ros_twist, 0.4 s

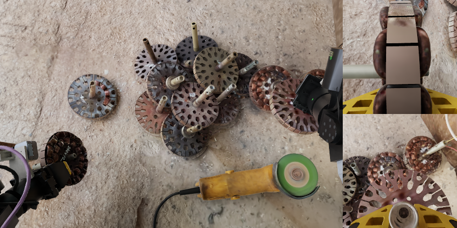R 391 -285 260, 58 -25 -77, -41 -91 -1, 16. L 196 273 122, 62 -22 -75, 24 -86 45, 29. Camera 145 -5 788, 30 3 -95, 9 -100 0

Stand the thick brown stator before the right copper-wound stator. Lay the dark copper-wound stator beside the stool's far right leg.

right_twist: {linear: {x: -0.023, y: -0.118, z: -0.081}, angular: {x: -0.18, y: 0.12, z: -0.19}}
right_gripper: {position: 0.000}
left_twist: {linear: {x: -0.018, y: 0.067, z: -0.004}, angular: {x: -0.04, y: -0.09, z: 0.38}}
left_gripper: {position: 0.000}
